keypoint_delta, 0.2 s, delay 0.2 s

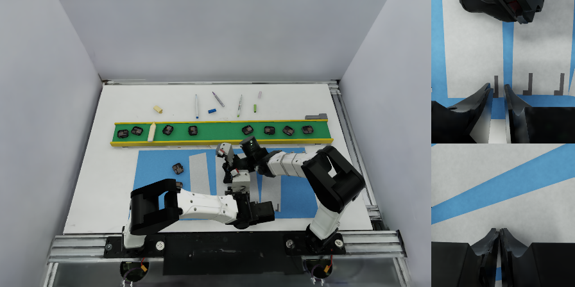R 32 940 404, -76 64 4, 27 26 93, 0. L 67 923 303, -2 73 68, 100 1 3, 15. Camera 962, -1 86 52, 100 1 0

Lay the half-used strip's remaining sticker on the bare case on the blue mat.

R500503499504503499504504499 L498504499502495506493494505
